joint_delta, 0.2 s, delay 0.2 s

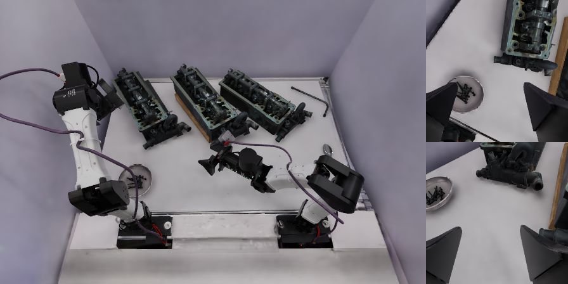R joints 57 89 32 51 0 8, 237 65 153, 55 83 -10, 81 -56 -15, 77. L joints 17 85 106 -73 -5 -25, 318 404 311, 55 26 -80, 63 -75 19, 86. Camera -169 40 963, 49 0 -87, -1 -100 -1

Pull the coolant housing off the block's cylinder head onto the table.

R406436402579470554501
